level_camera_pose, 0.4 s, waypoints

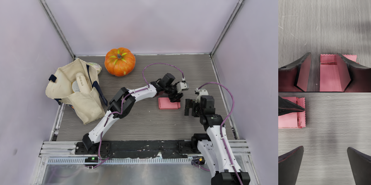R 315 862 374, 0 72 69, 100 0 0, 87. L 254 918 492, 85 53 -1, 1 -4 -100, 52. Camera 962, -2 87 50, 100 2 0
R579715344500572569600500500087 L564730373585553499501496400052

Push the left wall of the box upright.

R579715344501572569600500499088 L565723373587549499500499400052
